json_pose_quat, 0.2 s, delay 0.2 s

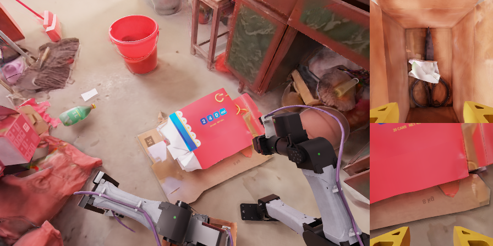R 208 -243 325, 54 14 -83, 25 -97 0, 30. L -102 -23 248, -7 -32 -95, -99 16 1, 46. Camera -115 21 966, 53 3 -85, 3 -100 -2
{"right": {"position": [0.208, -0.243, 0.325], "rotation": [0.038, -0.949, -0.122, -0.290], "gripper": 0.030}, "left": {"position": [-0.102, -0.023, 0.248], "rotation": [0.131, 0.638, -0.752, 0.101], "gripper": 0.046}}

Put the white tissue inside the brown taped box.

{"right": {"rotation": [0.037, -0.949, -0.122, -0.289]}, "left": {"position": [-0.102, -0.021, 0.288], "rotation": [0.158, 0.636, -0.744, 0.132]}}
